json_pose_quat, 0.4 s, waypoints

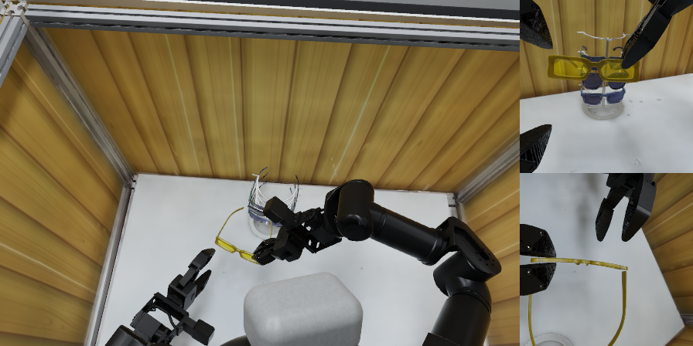R 319 61 205, -7 62 -78, 91 -28 -30, 5. L 315 177 184, 76 -50 -42, -38 17 -91, 92. Camera 41 60 1270, 45 -1 -89, 2 -100 1
{"right": {"position": [0.319, 0.061, 0.205], "rotation": [0.294, -0.785, -0.524, -0.153], "gripper": 0.005}, "left": {"position": [0.315, 0.177, 0.184], "rotation": [0.240, -0.424, 0.727, -0.484], "gripper": 0.092}}

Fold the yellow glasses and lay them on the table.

{"right": {"position": [0.319, 0.066, 0.195], "rotation": [0.310, -0.787, -0.516, -0.134], "gripper": 0.000}}
